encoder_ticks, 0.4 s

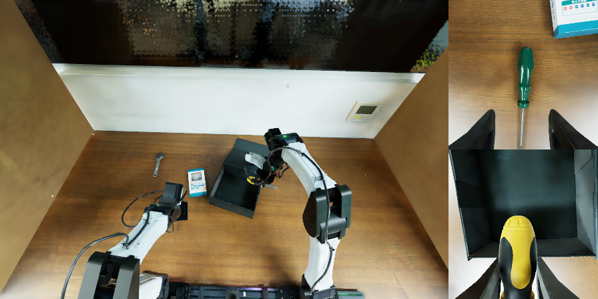R joints 15 118 107 -77 -19 -49, 381 -92 150, -4 33 -94, 89 -41 -19, 29. L joints -7 75 36 -26 -6 -11, 282 231 67, 43 4 -90, 8 -100 0, 43. Camera -60 45 901, 62 0 -78, 3 -100 2
2218,3391,3266,1175,1828,1495,29,1969,2898,2453,1755,1982,1927,43

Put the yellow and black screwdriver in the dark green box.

2271,3458,3336,1118,1741,1406,0,1969,2898,2453,1755,1982,1927,43
